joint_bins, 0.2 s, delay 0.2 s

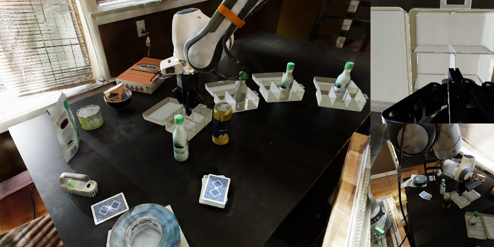R joints -28 43 22 -109 -28 147 -78, 620 -72 66, 2 0 -100, -100 -1 -2, 1. Camera 195 495 546, 49 -63 -60, -80 -60 -3

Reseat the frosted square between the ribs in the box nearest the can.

128 130 127 129 127 129 128 0
